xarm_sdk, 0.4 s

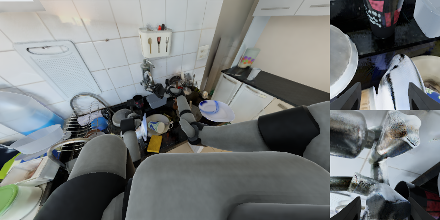R 678 165 213, 61 78 -14, 20 -32 -92, 44. L 503 276 127, 81 12 -57, 15 -99 1, 45. Base. Camera 62 59 609, 70 2 -72, -1 -100 -4
right.set_servo_cartesian([678.0, 165.4, 212.6, -98.7, -20.7, -34.7])
right.set_gripper_position(418)
left.set_servo_cartesian([502.7, 275.9, 127.0, 178.9, -55.2, 9.8])
left.set_gripper_position(429)
base.move(0.0, 0.0, 0.0)

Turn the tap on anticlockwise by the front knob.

right.set_servo_cartesian([677.7, 165.7, 213.0, -97.7, -28.1, -34.3])
right.set_gripper_position(263)
left.set_servo_cartesian([502.8, 275.8, 126.9, 178.9, -55.1, 9.8])
left.set_gripper_position(434)
